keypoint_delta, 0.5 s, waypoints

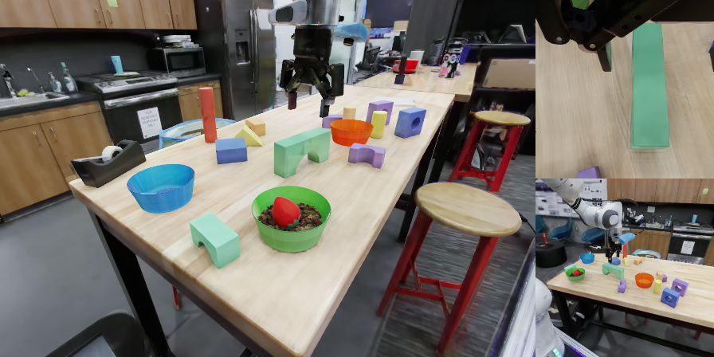R 84 152 568, -3 100 -2, -66 -1 75, 89. Camera 276, -1 48 88, 100 2 0

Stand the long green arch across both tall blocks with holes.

R491512489502499507509500502
